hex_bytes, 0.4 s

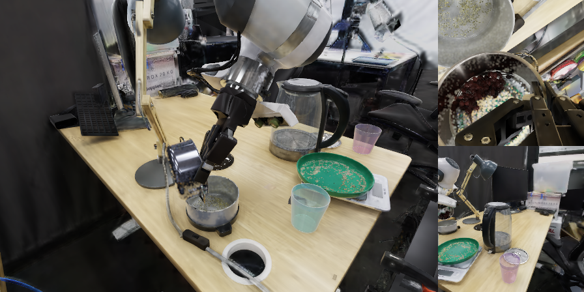R -36 255 349, -44 76 -47, 27 -38 -88, 9. Camera 406, -1 49 87, 100 2 0

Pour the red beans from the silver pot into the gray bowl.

8E07F178472A4C9703FFF
